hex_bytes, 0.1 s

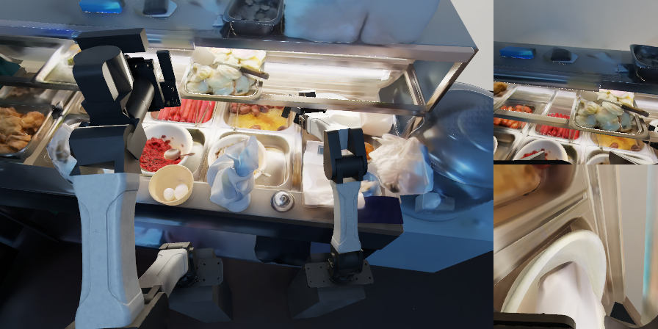R 296 808 778, 33 55 77, 32 -83 45, 71. L -196 370 441, -4 21 98, 100 -2 4, 74. Camera 842, -2 83 55, 100 2 0

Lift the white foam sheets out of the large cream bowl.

7E880D8068027FC7F908D800800800800800800000
